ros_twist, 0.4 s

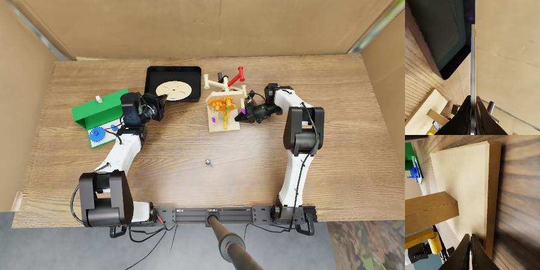R 407 -119 24, -9 83 -55, 0 -55 -83, 0. L 446 187 167, 79 -45 -42, 46 -3 89, 4. Camera 33 34 893, 33 1 -94, -1 -100 -1

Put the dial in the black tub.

right_twist: {linear: {x: 0.000, y: 0.000, z: 0.000}, angular: {x: 0.00, y: 0.00, z: 0.00}}
right_gripper: {position: 0.000}
left_twist: {linear: {x: 0.012, y: 0.008, z: -0.031}, angular: {x: 0.00, y: 0.00, z: 0.00}}
left_gripper: {position: 0.000}
